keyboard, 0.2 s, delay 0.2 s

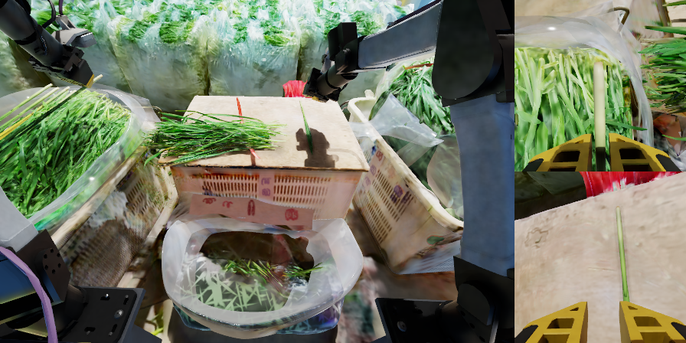R 177 295 670, -23 66 72, 93 37 -4, 17. L -438 209 545, 8 88 46, 97 5 -25, 7. Camera 404, 0 69 72, 100 0 0

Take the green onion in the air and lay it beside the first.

R> a7 r6 s9 j1 z14 L> d30 r2 w1 k1 q1 l2 x2
